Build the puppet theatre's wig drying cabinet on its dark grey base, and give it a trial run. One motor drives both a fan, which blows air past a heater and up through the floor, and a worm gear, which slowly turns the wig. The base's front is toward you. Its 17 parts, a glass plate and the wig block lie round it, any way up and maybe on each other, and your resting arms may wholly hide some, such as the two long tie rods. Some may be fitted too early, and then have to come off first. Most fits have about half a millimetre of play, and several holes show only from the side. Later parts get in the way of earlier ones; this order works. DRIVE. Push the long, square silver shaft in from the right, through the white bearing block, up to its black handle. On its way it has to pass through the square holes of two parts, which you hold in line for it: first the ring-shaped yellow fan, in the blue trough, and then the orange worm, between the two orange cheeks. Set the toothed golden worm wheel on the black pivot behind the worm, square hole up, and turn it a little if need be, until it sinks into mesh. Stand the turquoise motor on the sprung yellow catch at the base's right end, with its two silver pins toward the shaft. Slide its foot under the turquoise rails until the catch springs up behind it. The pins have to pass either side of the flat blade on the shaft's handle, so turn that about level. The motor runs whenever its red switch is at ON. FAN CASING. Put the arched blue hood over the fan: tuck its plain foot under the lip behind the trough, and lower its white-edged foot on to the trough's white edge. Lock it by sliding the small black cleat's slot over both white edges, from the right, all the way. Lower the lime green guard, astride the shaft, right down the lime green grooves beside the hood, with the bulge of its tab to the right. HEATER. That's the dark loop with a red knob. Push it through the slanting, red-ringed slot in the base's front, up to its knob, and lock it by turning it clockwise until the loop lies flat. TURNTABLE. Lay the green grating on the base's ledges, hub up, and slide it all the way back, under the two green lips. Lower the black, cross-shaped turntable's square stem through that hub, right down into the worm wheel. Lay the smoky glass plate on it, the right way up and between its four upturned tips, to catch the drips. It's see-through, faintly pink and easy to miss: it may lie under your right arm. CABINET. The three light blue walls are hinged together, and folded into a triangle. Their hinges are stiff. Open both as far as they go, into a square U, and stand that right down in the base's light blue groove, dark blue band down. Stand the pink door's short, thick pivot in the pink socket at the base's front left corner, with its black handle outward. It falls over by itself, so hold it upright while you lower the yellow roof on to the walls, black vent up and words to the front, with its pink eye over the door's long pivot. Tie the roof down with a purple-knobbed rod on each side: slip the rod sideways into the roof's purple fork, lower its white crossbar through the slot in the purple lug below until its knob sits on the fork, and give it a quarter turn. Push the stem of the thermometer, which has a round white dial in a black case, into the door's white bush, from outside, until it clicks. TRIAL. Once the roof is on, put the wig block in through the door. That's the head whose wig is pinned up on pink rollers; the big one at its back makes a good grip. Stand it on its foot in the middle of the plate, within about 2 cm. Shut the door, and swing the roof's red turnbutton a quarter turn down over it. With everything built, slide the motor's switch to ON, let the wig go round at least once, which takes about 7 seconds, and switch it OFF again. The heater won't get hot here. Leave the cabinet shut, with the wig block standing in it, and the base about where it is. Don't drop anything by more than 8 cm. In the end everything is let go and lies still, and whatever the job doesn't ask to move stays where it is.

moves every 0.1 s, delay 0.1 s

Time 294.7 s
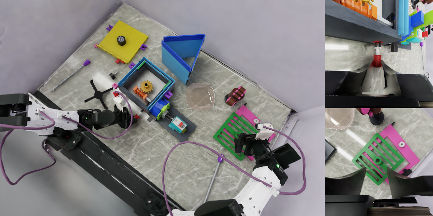C575 R594703264497572570600502503069 L472715289575554538565449443024

L505499505
L503499502
hold
hold
hold
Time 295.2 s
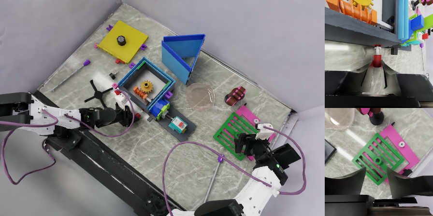C575 R594703264497572570600502503069 L474715291575554538565449443024

L502500501
L504500503
L505499504
L505499505
L505499504
L505499505
L504499503
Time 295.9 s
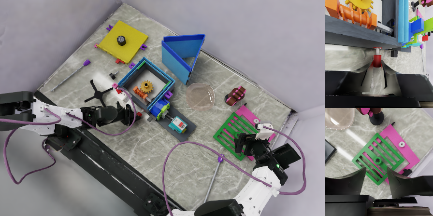C575 R594703264497572570600502503069 L475715293575554538565449443024

L502500501
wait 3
L503499503
L506499506
L509499510
L509499510
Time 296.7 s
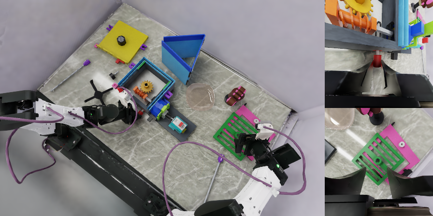C575 R594703264497572570600502503069 L477715295575554538565449444024

L506499507
L505497505501500498490
L504494505502499497490
L506491507502498496490
L507488509503497495490
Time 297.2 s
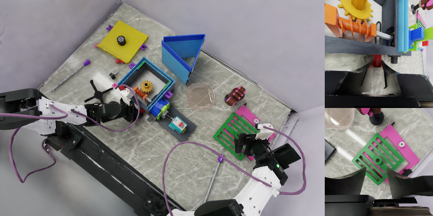C575 R594703264497572570600502503069 L478715297575554538565449443024

L507488509502497495490
L507488509502497495490
L507489509502497495490
L507488509502497495490
L507488508502497495490
L507489508502497495490
L507489509502497495490
L507488509502497495490
L505491507506498501490
L503494505510498507490
L503494505510498507490
L502494507514497512490
L502494507516497515490
L502494507519496519490
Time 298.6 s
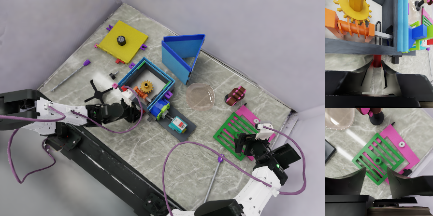C575 R594703264497572570600502503069 L478715297571557541568459439024

L502495507520496520490
L501496506520497520490
L499498505519498521490
L499498504519498521490
L499498504519498521490
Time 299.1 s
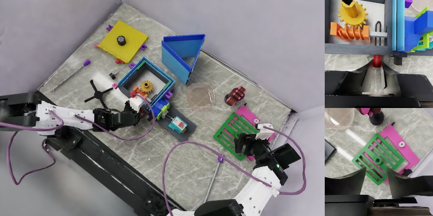C575 R594703264497572570600502503069 L478715297555563555575492434024

L499498504520498521490
L499498504520498520490
L499498504520498520490
L499498504519498520490
L499498504518498519490
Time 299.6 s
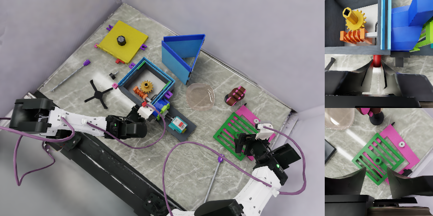C575 R594703264497572570600502503069 L478715297538561569572527436023

L499498504517498517490
L499498503514499514490
L499497503512499511490
L499497503508499507490
L500497502505499503490
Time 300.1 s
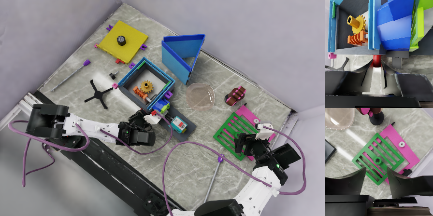C575 R594703264497572570600502503069 L478715297526555579564552443023

L500497502504499501490
L500498502504499501490
L500498502503499500490
L500498503503499500490
L500498502
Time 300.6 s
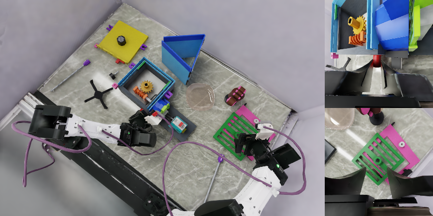C575 R594703264497572570600502503069 L478715297525554580563554444023

L500498502
R501510505500500499486 L500499501501500500514
R501519509500501499486 L499500500500500500512
R502527512501501499490 L499500500500500500511
R500535513 L495502500
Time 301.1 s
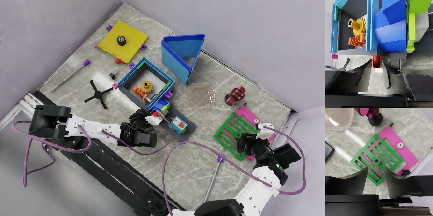C575 R596703265498571571600500503056 L479714297526553580563553444034

R497537514 L495502500
R496534516 L495502500
R497523512 L489497494
R497516507 L484492487
R497510502 L477481482
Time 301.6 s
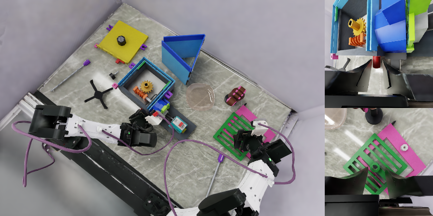C575 R596712269498570571600500503056 L479714297526553580563553444034

R497509500 L471469479500499503500
R496510500 L471466481500499503500
R495510499497501501500 L460468494496497508500
R495509499 L450475506493495513500
R496507500 L447482510491495516500
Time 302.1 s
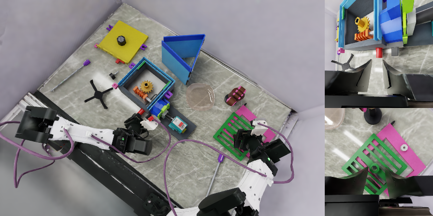C575 R596713269499570571600500502056 L476707290528555579563551442035

R498504500 L442488513488495519500
R500502500 L436494515486496522500
L439499512487497522500
L435500511486498524500
L433500510484499526500
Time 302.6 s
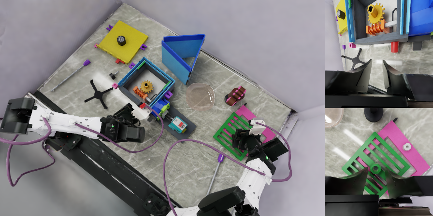C575 R595715269498572570600500502056 L463700296516567572561551439035

L436501508485499525500
L433499509484499525500
L432498507483499526500
L436499505484500524500
L433497505483499525500
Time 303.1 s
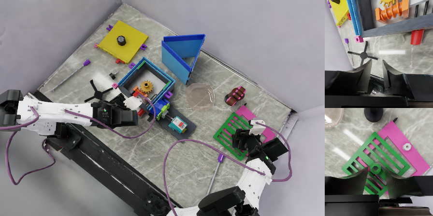C575 R595715269498572570600500502056 L449699303501579561555551434035

L433497503483500525500
L436497501483500524500
L439497499484500523500
L444497496485501521500
L449497494486501519500
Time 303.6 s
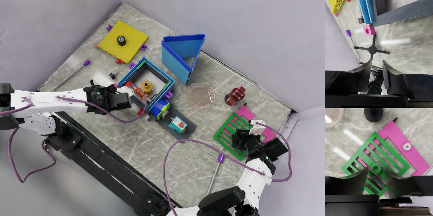C575 R595715269498572570600501502056 L436697309485585550549550428035

L453497493487501517500
L458497491489501515500
L462497490490500514500
L463497489490500513500
L464497490490500513500
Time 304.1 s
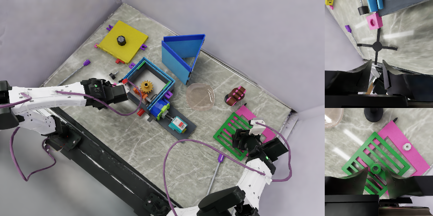C575 R595715269498572570600501502056 L429697311478587544544549425035

L464496490490500512500
L464496490490499512500
L467496488491500511500
L470496487492500511500
L473497486493500510500
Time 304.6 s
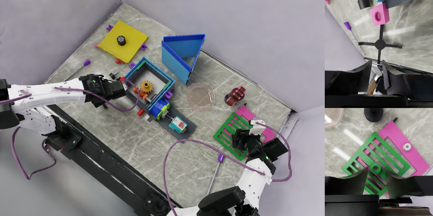C575 R595715269498572570600501502056 L426696312474588540542548423035

L474497486493500509500
L475497486494500509500
L475497486494500509500
L477497488494499508500
L482497490495499507500
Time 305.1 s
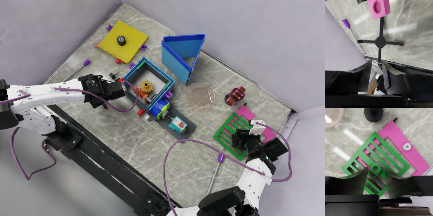C575 R595715269498572570600501502056 L423696311471588538541547422035

L488498494497500505500
L492499496498500503500
L496500498
hold
hold
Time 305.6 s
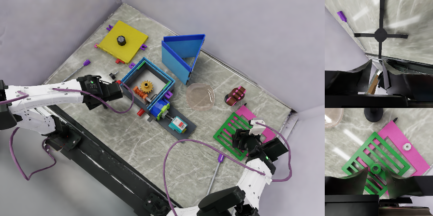C575 R595715269498572570600501502056 L419695309466587535538547420035

L501500502
L502500502
L501500501
L502500501
L502500501
L502500501
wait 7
R500500500500500500462
R500500500500500500462
R500500500500500500473
R500500500500500500487
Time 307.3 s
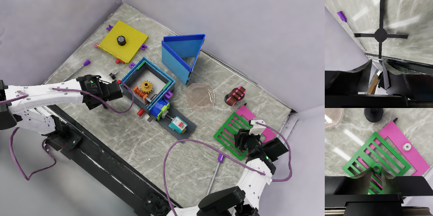C575 R595715269498572570600501502032 L419695309466588535538546420035

R500500500500500500487
R500500500500500499486
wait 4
R500487500 L495491506500497497500
R500475500 L490483512499495493500
R500453499 L483470519498492487500
R501432500 L478461523497490483500
R501413500 L475458522496491483500
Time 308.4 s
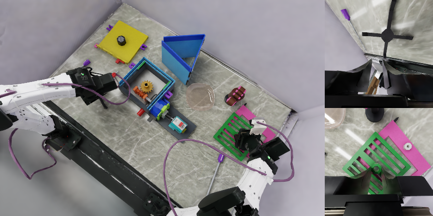C575 R595712269496573569600503502032 L416691314472590533549543424035

R500424500502500497490 L482472512495496489500
R496423497 L483475509493497490500
R485436497 L487482506492499492500
R477442499 L489480507493498491500
R470443502 L489480508495497491500
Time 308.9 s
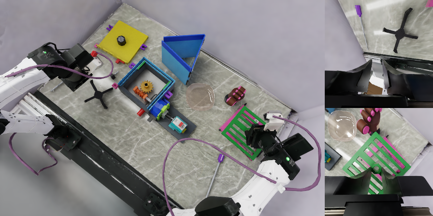C575 R597689271498571570600500502032 L408678322483594528564532430035

R474453502 L495487501496500493500
R469461507499501498490 L496490500496500494500
R464469509 L497492499496501495500
R457474511499502498490 L496490501496500494500
R463479508 L498492502497500495500
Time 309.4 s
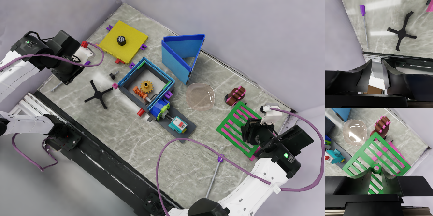C575 R586679274496573568600502504032 L405673325489596525569526432035

R466482510500502498490 L500496499497501496500
R469486511500503497490 L502499497497502498500
R464490513500503497490 L503500497498501498500
R469488512501503496490 L502500498
R469485513502503496490 L503500498
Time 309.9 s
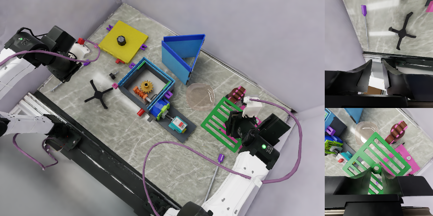C575 R570678280493576565600504506032 L404672325491597524569524432035

R471483514503504495490 L502500498
R467485515502504495490
R472486513502503496490
R471486514503503496490
R472486514503505496490
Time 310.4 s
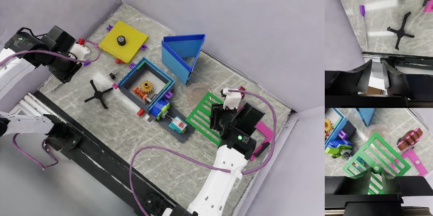C575 R556677285493577563600504507032 L405672325492597523569522432035

R467487515503505496490
R471485513503504496490
R471485514504504496490
R473485514503505496490
R468486516503505496490
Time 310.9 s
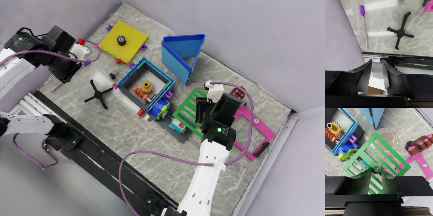C575 R543677291493579561600503507032 L405672325492597523570522432035

R473485514504504496490
R472485515504504497490
R474484517505505497490
R469484520505505496490
R474483520505504497490
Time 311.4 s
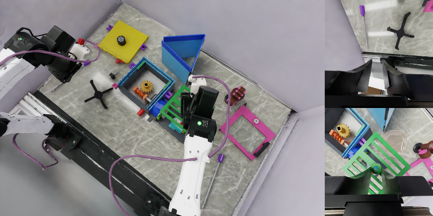C575 R529678295494581558600503507032 L405672325492597523570522432035

R473484523505504497490
R474488524505505497490
R470494524503505497490
R474496519502504498490
R473496521503504498490
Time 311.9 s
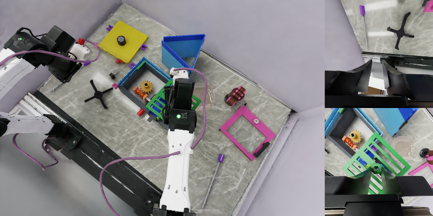C575 R514677301493581558600502509032 L405672325492597523570522432035

R474496521503505498490
R470498522502506497490
R474498519502505498490
R473500518502505498490
R474502517501505498490
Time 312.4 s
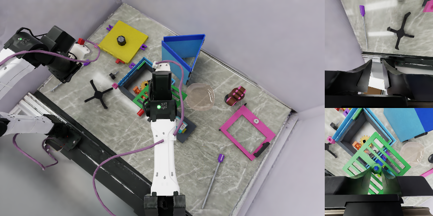C575 R500679307493582557600502509032 L405672325492597523570522432035

R471503520502505497490
R475502517502504498490
R473504516502504498490
R476502516502505498490
R478500519503505498490
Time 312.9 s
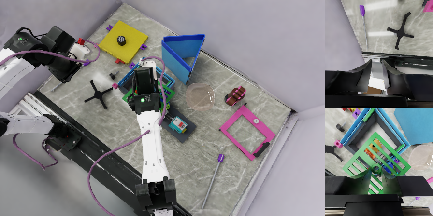C575 R488684312493583555600502509032 L405672325492597523570522432035

R478500516502505498490
R485499511502504498490
R490497509502505497490
R493496508502505497490
R494495509503505497490
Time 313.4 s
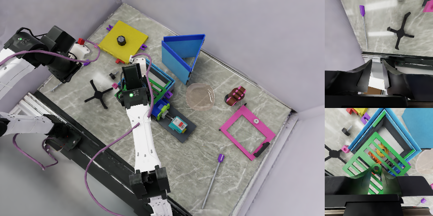C575 R479687316494584555600502509032 L405672325492597523570522432035

R494496509503504498490
R495496507502503498490
R495496508502503498490
R495495508503503497490
R496495507503503497490
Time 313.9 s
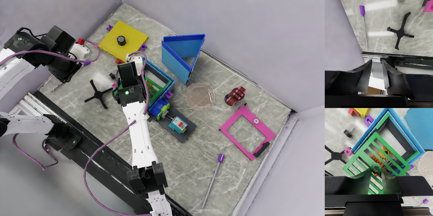C575 R476688318494584554600502508032 L405672325492597523570522432035

R498494505503503497490
R501493505503503498490
R503492505503504498490
R504492505503504498490
R504492505503504498490
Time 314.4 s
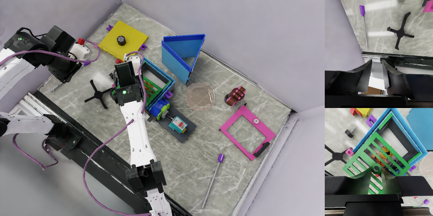C575 R474688318494584554600502508032 L405672325492597523570522432035

R504493505503503498490
R502496503502502498490
R501499502
hold
hold
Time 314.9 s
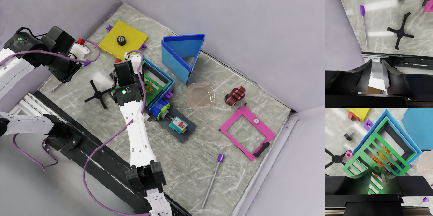C575 R476686320498583556600499505032 L405672325492597523570522432035

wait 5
R498502499
R498505499
R498509499
R499513499
R498514499
R496511501
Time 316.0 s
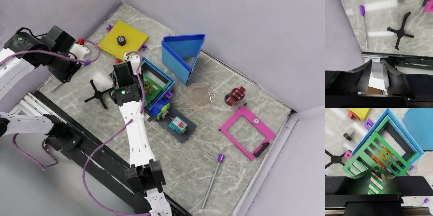C575 R475689320498583556600499505032 L405672325492597523570522432035

R494506504502500502490
R493507506503500502490
R495510504504500504490
R496512503506500507490
R496511502508499509490
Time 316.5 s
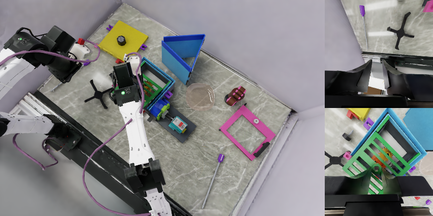C575 R475692320499583556600498504032 L405672325492597523570522432035

R495501503511499511490
R496497502511499508490
R495501502510498506490
R495504501509498504490
R498506500508499503490
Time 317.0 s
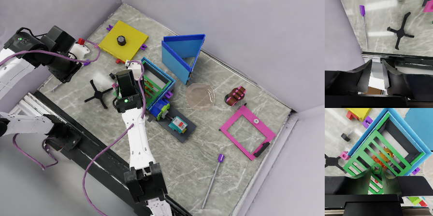C575 R475694319498578563600500504032 L405672325492597523570522432035

R500508499507499501490
R499509498505499501490
R499505499504500501490
R499502498503500501490
R499502498
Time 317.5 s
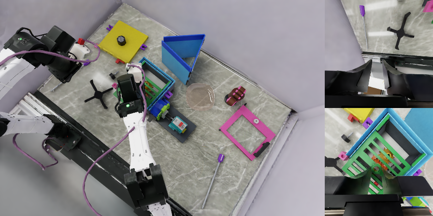C575 R475696320497573568600500505032 L405672325492597523570522432035

R499502498
R499503498
R499502498
R499503498
R499503498
R504504501
R509505504501501500490
R512503508502501499490
R516502512503502499490
R517502516503502499490
R520502520503501499490
R522502523503501499490
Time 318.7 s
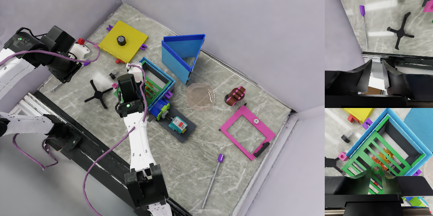C575 R476696321497573568600499505032 L405672325492597523570522432035

R522502522503501499490
R521502521
R520502520
R521499520503502499490
R521498519504502498490
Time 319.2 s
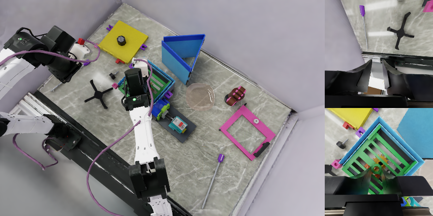C575 R481696327498572569600499505032 L405672325492597523570522432035

R520497516504502498490
R517497513504502498490
R517496513504503498490
R518495513505504498490
R520494514505504498490
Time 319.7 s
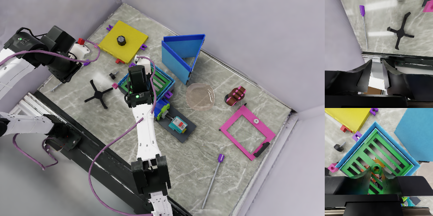C575 R484696330498571570600498505032 L405672325492597523570522432035

R521493516506504497490
R523492517506505497490
R523491517507505497490
R522491515507505497490
R522491515507505497490
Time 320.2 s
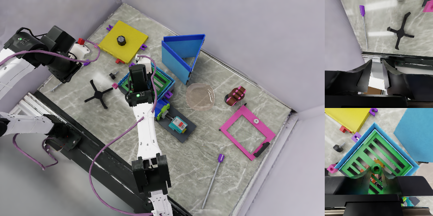C575 R484696330498572570600498505032 L405672325492597523570522432035

R522491515507505497490
R522491515507505497490
R522491515507505497490
R521491515507505497490
R520491515507505497490
R520491515507505497490
R510496508503503499524 L505508495500503504515
R500501501500500500524 L511517490501505507515
R500501500500500500521 L517527483501508512511
R493505493497498501500 L519535479502508515500
